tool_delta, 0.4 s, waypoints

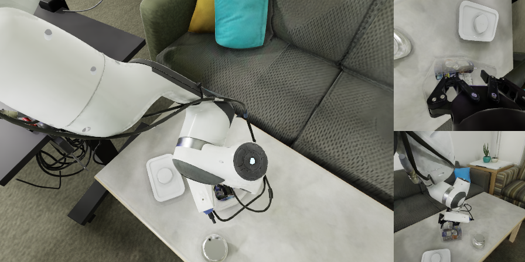R 52 707 279, -14 94 30, -33 -33 88, 69. Camera 814, 0 85 52, 100 0 0

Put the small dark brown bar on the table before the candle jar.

R494491514502498501499
